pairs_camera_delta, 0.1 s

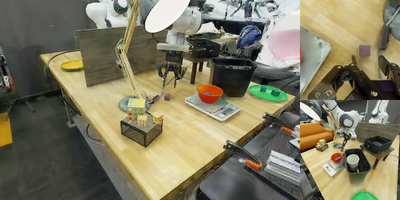R 93 -71 845, -12 98 13, -95 -15 29, 48. Camera 423, 1 -87 -49

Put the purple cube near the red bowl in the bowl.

position x=-3 y=+5 z=-3 rotation rx=+1.2 ry=+0.6 rz=+1.1 grip=+1
